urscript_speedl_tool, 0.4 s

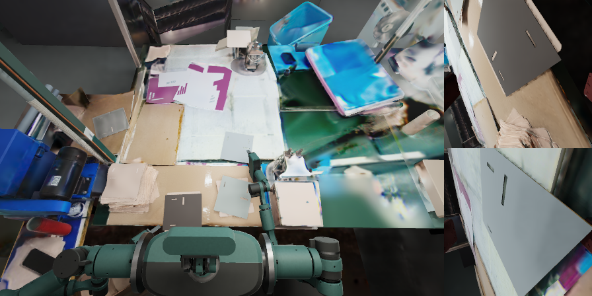R 190 1147 527, -20 55 81, 12 83 -54, 85. L -307 1102 93, 50 64 59, -43 77 -47, 86. Camera 1186, 2 89 46, 100 -2 0

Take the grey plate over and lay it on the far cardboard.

speedl(in_tool([-0.002, -0.005, 0.007, 0.00, 0.00, 0.00]), a=5) # right
rq_move(0) # right
speedl(in_tool([0.000, 0.000, 0.000, 0.00, 0.00, 0.00]), a=5) # left
rq_move(0) # left
